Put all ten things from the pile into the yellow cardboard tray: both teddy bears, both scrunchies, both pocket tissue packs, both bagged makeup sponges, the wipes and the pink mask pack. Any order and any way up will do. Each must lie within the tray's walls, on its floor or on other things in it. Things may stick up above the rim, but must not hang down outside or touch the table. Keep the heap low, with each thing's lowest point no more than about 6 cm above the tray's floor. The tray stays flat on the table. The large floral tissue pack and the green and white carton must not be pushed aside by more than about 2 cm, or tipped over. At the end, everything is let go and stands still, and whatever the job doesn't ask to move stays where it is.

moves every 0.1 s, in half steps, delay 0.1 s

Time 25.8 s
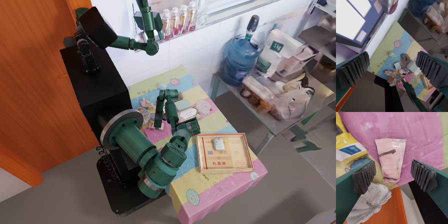C554 R482799445489599501494500400061e512714379 L479709549526596513589482458080e478690502

R498508500
R498506500
R498506500
R498506500
R500506500
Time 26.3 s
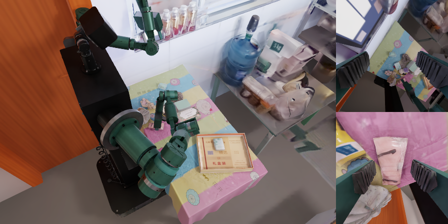C554 R482801445489599501493500400061e511714379 L479709549526596513589482458080e478690502

R500506500
R500506500
R498504502
R498504502
R498504500e508494503
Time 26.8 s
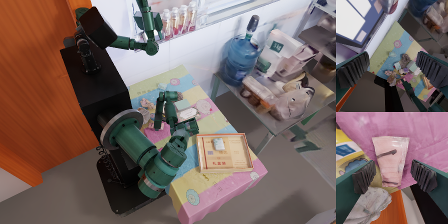C554 R482803445489599501494500400061e511714379 L479709549526596513589482458080e478690502

R500504500e508496503
R502504500
R500506500
R498506500
hold
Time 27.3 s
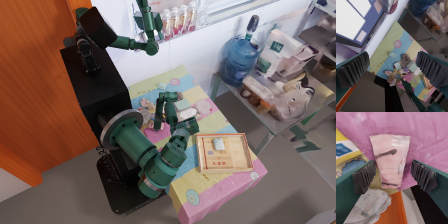C554 R482804445489599500493500400060e511713380 L479709549526596513589482458080e478690502

hold
hold
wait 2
R500500500502498500460
R500500502502498500460
R498502500500500500460
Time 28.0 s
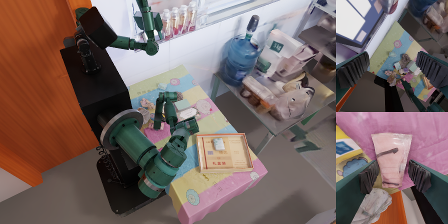C554 R481804445489599501494501400043e511713380 L479709549526596513589482458080e478690502

R500500500500500500460
R500500500500500500460
R500500500500500500460
R500474500
R500450500
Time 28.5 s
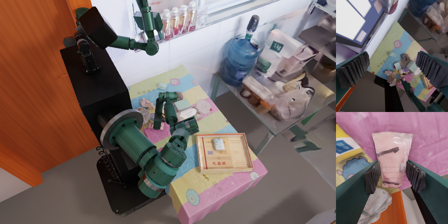C554 R481802445489599501494500400043e513713379 L479709549526596513589482458080e478690502

R515430493
R529416488
R552422478
R564430470
R543464481
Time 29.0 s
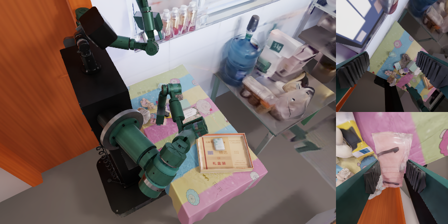C554 R490782441489599501495500400043e522712377 L479709549526596513589482458080e478690502

R512492497
hold
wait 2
R504500498500506502490e502504496
R518500499500518504490e505514484
R538502499501536508490e508528470
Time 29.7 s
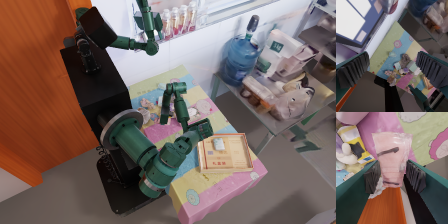C554 R493781441488599502488501401043e527714373 L479709549526596513589482458080e478690502

R565506493501552510490e513540453
R595512483499564510490e514548441
R623518468497576508490e515550431
R646524450496582506490e515550423
R659528429494584502490e514546419
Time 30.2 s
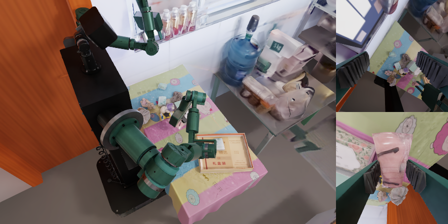C554 R520784435484598512432498426043e530724359 L479709549526596513589482458080e478690502

R665530409492582495490e512542419
R654526396492574493490e509534422
R634520397492564493490e509528432
R600514415494548494490e506518448
R560508446496530494490e502510468
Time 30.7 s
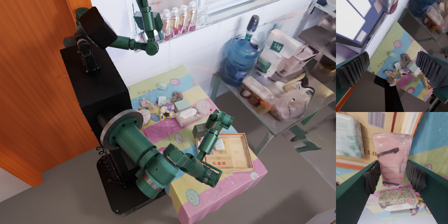C554 R558789410498599512402500482043e532732342 L479709549526596513589482458080e478690502

R522504477498512498490e501504488
R502500496
hold
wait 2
R500508500
R500516500
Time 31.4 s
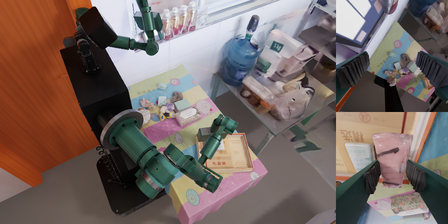C554 R560790408499599511401501487043e532734338 L479709549526596513589482458080e478690502

R500520500
R500520500
R500518500
R500516500
R500514500
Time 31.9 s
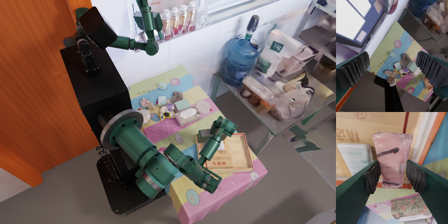C554 R560794408499599512401501487043e532734338 L479709549526596513589482458080e478690502

R500512500
R500512500
R500510500
R500510500
R500508500
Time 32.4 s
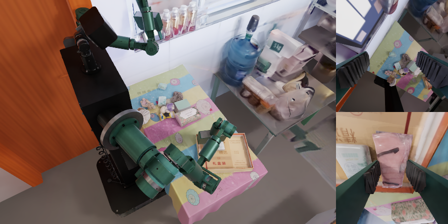C554 R560797408499599512401501487043e531735338 L479709549526596513589482458080e478690502

R500508500
R500508500
R500506500
R500506500
R500504500
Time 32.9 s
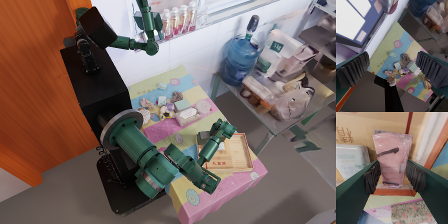C554 R560799408499599512401501487043e530735337 L479709549526596513589482458080e478690502

R500504500
R500506500
R500506500
R500504500
R500504500
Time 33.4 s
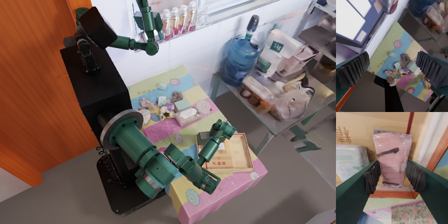C554 R560800408499599512401500487043e530735337 L479709549526596513589482458080e478690502

R500506500
R498506500
R498504500
R500504500
hold
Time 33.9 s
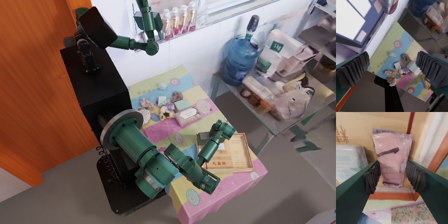C554 R560802408499599512401500487043e530735337 L479709549526596513589482458080e478690502

hold
hold
hold
R500500500500500500514
R500500500500500500512
R500500500500500500509
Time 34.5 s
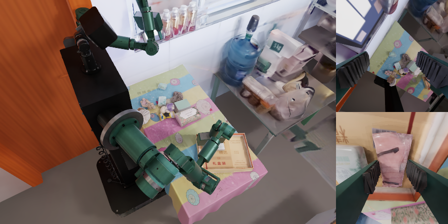C554 R560802408499599512401500487050e530735337 L479709549526596513589482458080e478690502

hold
hold
hold
R500476496
R502450494
R496440498
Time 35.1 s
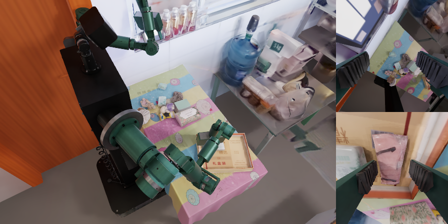C554 R559799407498599511401500486055e530735337 L479709549526596513589482458080e478690502

R494440498
R479446507
R467452514
R479474509
R494494504
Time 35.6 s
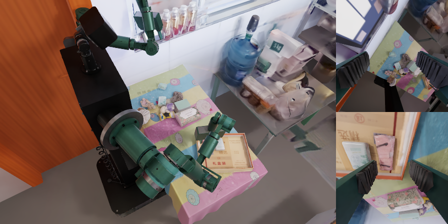C554 R554785409498599512401500486055e531734340 L479709549526596513589482458080e478690502

hold
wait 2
R491500509500494500500e500498504
R469498536504478500500e497494516
R439496568510460501500e494490530
R405492598516442503500e491486543
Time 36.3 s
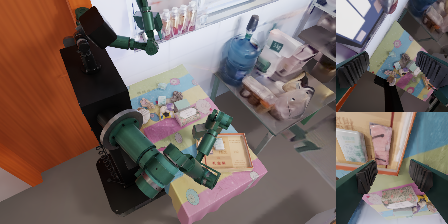C554 R548785416497599514404501471055e530732344 L479709549526596513589482458080e478690502

R376486614518428501500e488480555
R353482620520418499500e486474563
R336478615524410498500e483468567
R329478600525408494500e483464567
R330480582525408490500e481460569
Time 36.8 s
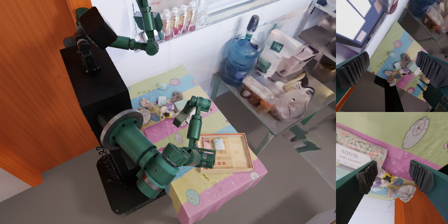C554 R514781442484596524445511417055e527727357 L479709549526596513589482458080e478690502

R339482565523412488500e479458565
R354488546521418485500e480456561
R375494533521424483500e482458555
R402500521517436483500e483462545
R427502515513448485500e485466537
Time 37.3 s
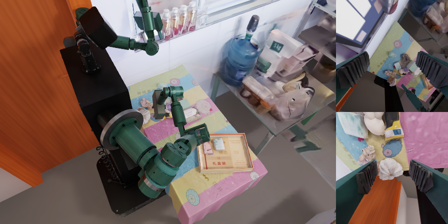C554 R476779456476593526520531407055e522716372 L479709549526596513589482458080e478690502

R449504508511462489500e490474527
R474502504506480494500e495486514
R490500501502492498500e498494506
hold
hold
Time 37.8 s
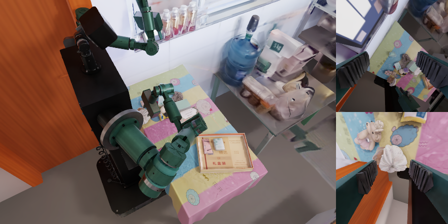C554 R466780458476593527543535417055e520712378 L479709549526596513589482458080e478690502

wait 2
R502500502502498500500e500500500
R502500504504492498500e502500498
R500502506508482495500e504500498
R501502508515474493500e508502495
R503500510519468491500e513504491
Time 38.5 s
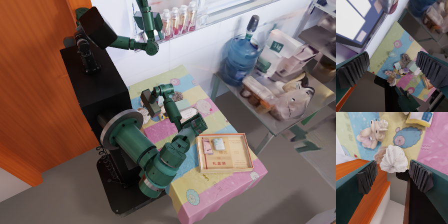C554 R466779459475593529552538423055e521712378 L479709549526596513589482458080e478690502

R503500510521464487500e515504489
R501500510523460486500e515504489
R499500510525454486500e517506487
R499500510525454484500e517506487
R499500508525454484500e517504487
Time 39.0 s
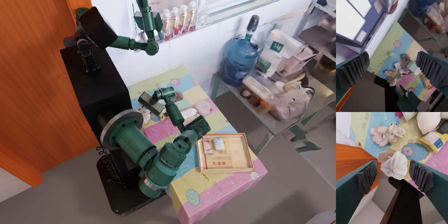C554 R466779462473588539583542463055e525713375 L479709549526596513589482458080e478690502

R498498506527454482500e519504485
R498498504525456482500e519504485
R496498504523458484500e515504487
R496496502523464486500e515504487
R498496502521470485500e515504489
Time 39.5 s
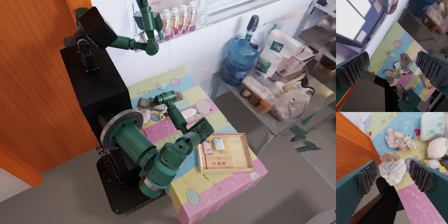C554 R465778464469582548595531508055e529714372 L479709549526596513589482458080e478690502

R498498500517474487500e511502493
R498498500511480491500e506502494
R498500500506490494500e504502496
Re502500498
hold
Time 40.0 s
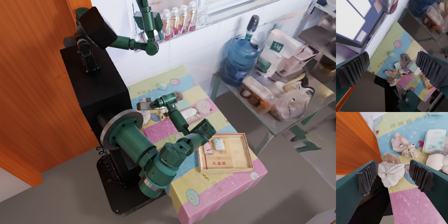C554 R464778464468580550594522524055e531714370 L479709549526596513589482458080e478690502

hold
hold
hold
R500500502500500500525
R500502502500500500525
R498502502500500500517
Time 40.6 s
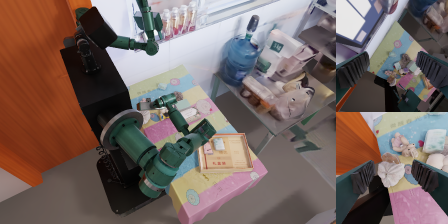C554 R464778464468580551595522524069e531714370 L479709549526596513589482458080e478690502

R498504502500502500505
R498504504
R498502504
R498502504
R498504504
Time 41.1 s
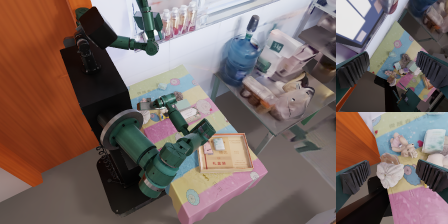C554 R464779464469580551595522523080e530714370 L479709549526596513589482458080e478690502

R496504504
R496504504
R498502504500502500500
R498504504
R498504504
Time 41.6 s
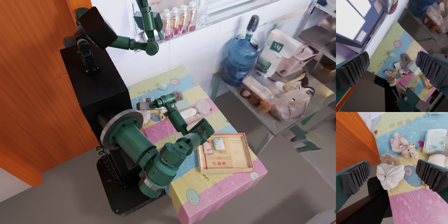C554 R464780465470580551595521523080e529715371 L479709549526596513589482458080e478690502

R498502502
R498502502
R496504504500502500500
R496504504
R498504504
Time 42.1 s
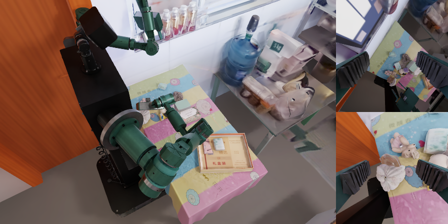C554 R463781466470580552595521522080e528715371 L479709549526596513589482458080e478690502

R498504504
R498502504
R498502504500502500500
R498504502e488508497
R496504504
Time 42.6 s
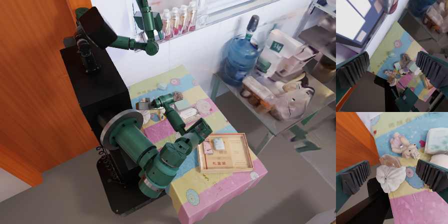C554 R463782467471580552595521521080e527715371 L479709549526596513589482458080e478690502

R496504504
R498502504
R498504502500502500500
R498504504
R498504504
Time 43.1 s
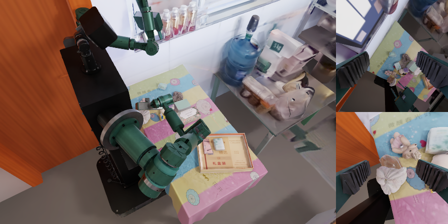C554 R462782467471580552596521520080e525716371 L479709549526596513589482458080e478690502

R498504502
R498504502
R498504504
R498504504
R498504502
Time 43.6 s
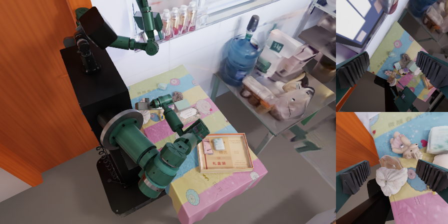C554 R462783468471580552596521520080e524716372 L479709549526596513589482458080e478690502

R498504502
R498504504
R498504504
R498502504
R498504502
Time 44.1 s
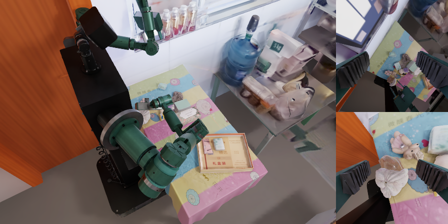C554 R461784469471580552596521520080e523716372 L479709549526596513589482458080e478690502

R498504502
R500504504
R498504504
R498504502
R498504502
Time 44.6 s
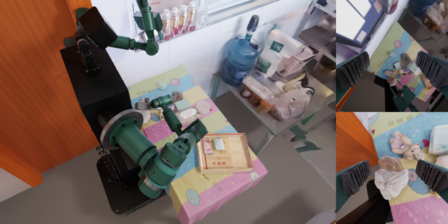C554 R461785469471580552596521520080e522717372 L479709549526596513589482458080e478690502

R498504504
R498504504
R498504504e490508497
R498504502e488508495
R498504502
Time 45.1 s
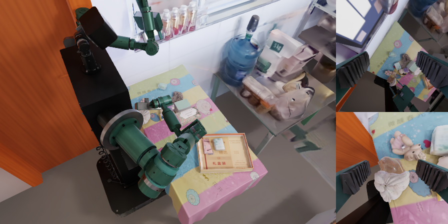C554 R460786470471580552596522520080e521717372 L479709549526596513589482458080e478690502

R498504502
R498504504
R498504504
hold
R498502502
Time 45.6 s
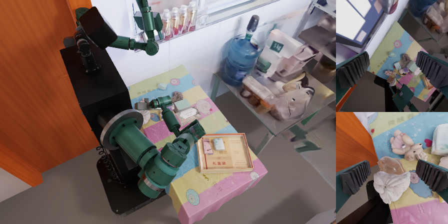C554 R460787471471580552596521520080e519718373 L479709549526596513589482458080e478690502

R500504502
R500504502
R498504504
R498504504
R498504502
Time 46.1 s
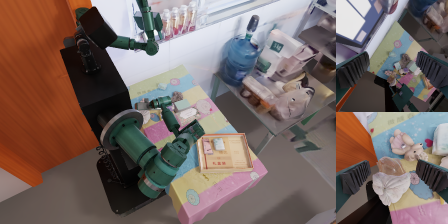C554 R460788471471580552596521520080e519718373 L479709549526596513589482458080e478690502

R498504502
R498504504
R498504504
R498504502
R498504502
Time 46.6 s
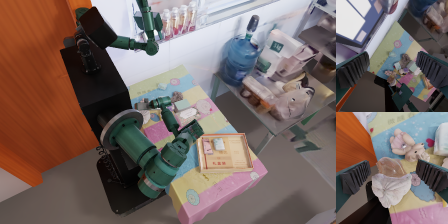C554 R460789472471580552596521520080e518718373 L479709549526596513589482458080e478690502

R498504504
R498502504
R498502502
R498504504
R498506504
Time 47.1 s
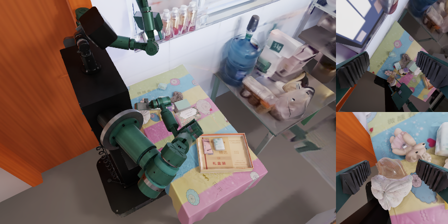C554 R459790472471580552596521520080e516718374 L479709549526596513589482458080e478690502

R498504502
R498504502
R498504504e488506497
R498504504e488506497
R496504502
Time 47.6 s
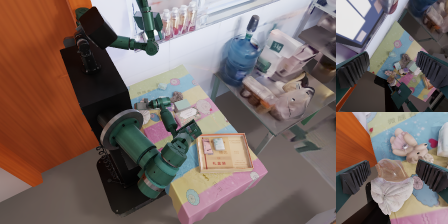C554 R459791473471580552596522520080e515718374 L479709549526596513589482458080e478690502

R498504502
R498504502
R500504502
R498504504
R498502502
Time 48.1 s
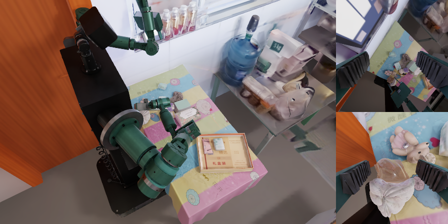C554 R459792474471580552596521520080e514719374 L479709549526596513589482458080e478690502

hold
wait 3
R500504496
R502506494
R503506492
R501506492
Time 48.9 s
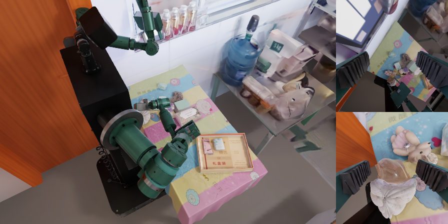C554 R458793473471580552596522520080e514719373 L479709549526596513589482458080e478690502

R500504494
R500504494
R500504494
R500504496
R500502496
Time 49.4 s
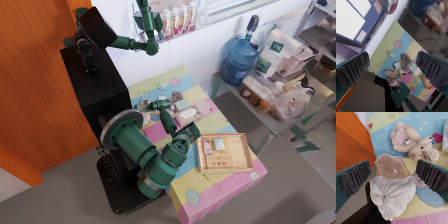C554 R458794472471580552596522520080e514720372 L479709549526596513589482458080e478690502

R502502496
R500504496
R500504496
R500502496
R500502496
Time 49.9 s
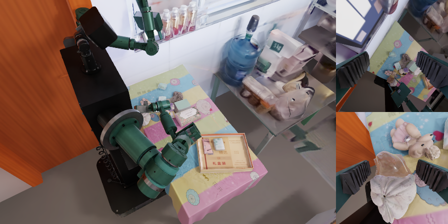C554 R458794471471580552596522520080e515721371 L479709549526596513589482458080e478690502

R500504496
R500504496
R500502496
R500502496
R500504496
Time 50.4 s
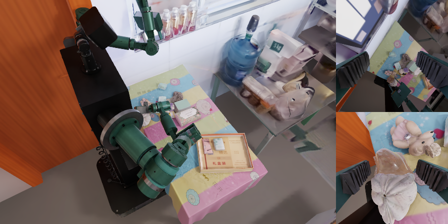C554 R458795470471580552596522520080e515721371 L479709549526596513589482458080e478690502

R500502496
hold
hold
hold
hold
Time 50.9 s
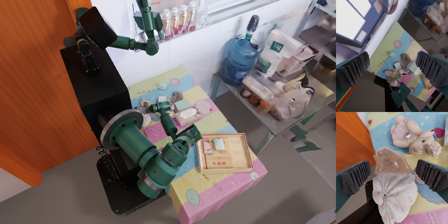C554 R458795469471580552596522520080e515721371 L479709549526596513589482458080e478690502

R498508506500498494500
R497514510499496486500
R495514510499494484500
R493508508501494488500
R500506496499496492500
